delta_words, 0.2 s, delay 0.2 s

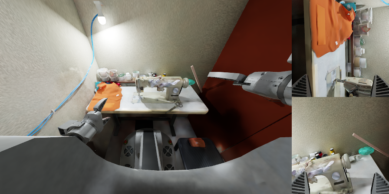R 342 163 329, -2 36 93, 96 26 -8, 119. L -237 369 339, 0 36 93, 2 -93 36, 119. Base. Camera 544, 0 63 78, 100 0 0

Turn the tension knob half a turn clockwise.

R right 0 L right 0 B504491499
